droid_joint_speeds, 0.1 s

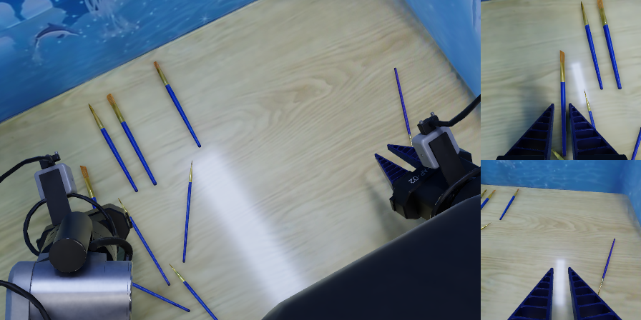R joints 43 -31 4 -139 -18 29 -84, 266 -276 111, 81 12 -57, 14 -99 -1, 23. L joints -13 17 -20 -111 5 79 68, 405 147 48, 53 -7 -84, -14 -99 0, 23. Camera 149 30 874, 26 -14 -95, -48 -88 0

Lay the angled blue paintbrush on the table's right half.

[-0.01, -0.02, -0.02, 0.01, -0.02, 0.00, 0.01, 0.79, -0.27, 0.21, -0.17, 0.19, 0.25, 0.07, -0.31, 0.79]
